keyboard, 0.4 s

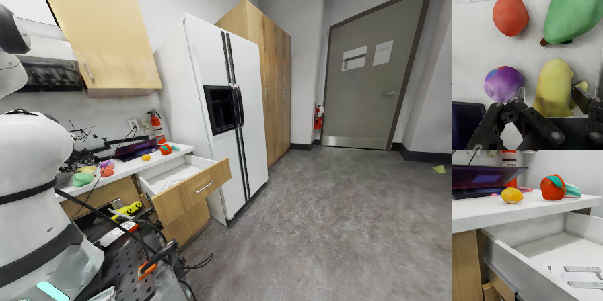R -825 206 647, 23 94 26, -64 35 -69, 76. Camera 452, -5 31 95, 99 15 0

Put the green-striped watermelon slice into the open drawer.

> d26 r66 s5 z13
